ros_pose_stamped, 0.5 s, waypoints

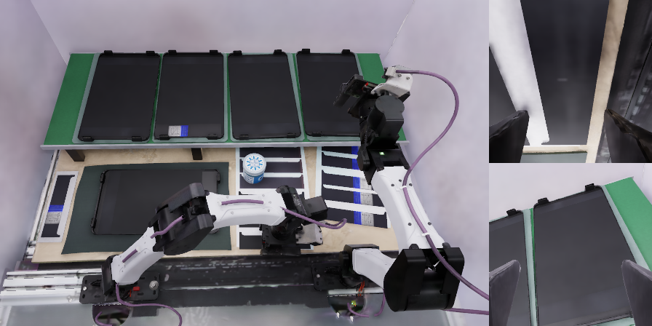R 395 -334 305, 98 -20 -7, -21 -95 -22, 90. L 106 -86 15, 0 -1 -100, -100 4 0, 67. Camera -180 19 963, 49 -6 -87, -6 -100 3
right_pose: {position: {x: 0.3947, y: -0.3338, z: 0.3048}, orientation: {x: -0.714, y: 0.152, z: -0.683, w: 0.005}}
right_gripper: {position: 0.0896}
left_pose: {position: {x: 0.1062, y: -0.0858, z: 0.0148}, orientation: {x: 0.691, y: -0.723, z: 0.002, w: 0.002}}
left_gripper: {position: 0.0667}

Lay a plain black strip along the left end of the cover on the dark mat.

right_pose: {position: {x: 0.3947, y: -0.3339, z: 0.3049}, orientation: {x: -0.714, y: 0.152, z: -0.684, w: 0.005}}
left_pose: {position: {x: 0.1056, y: -0.0844, z: 0.0109}, orientation: {x: 0.691, y: -0.723, z: -0.005, w: 0.000}}
left_gripper: {position: 0.0568}
